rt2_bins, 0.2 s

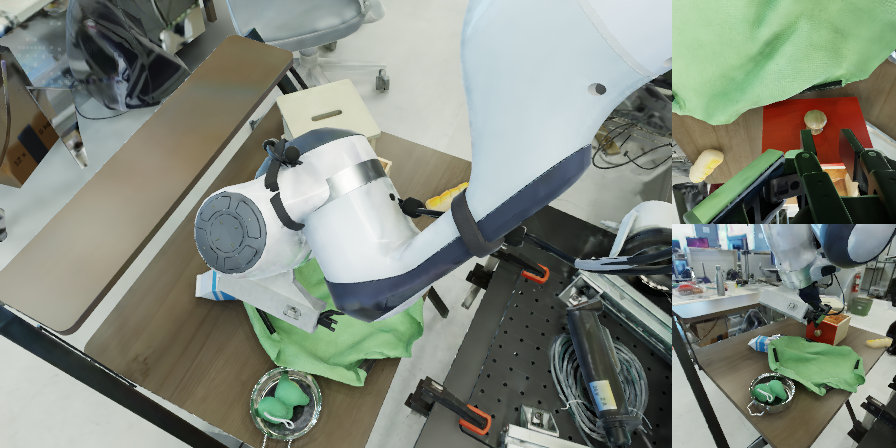R 594 47 107, 13 -54 -83, 99 15 6, 25. Camera 359 363 730, 30 -46 -84, -84 -54 0

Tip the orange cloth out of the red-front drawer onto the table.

0 128 128 128 128 128 128 183
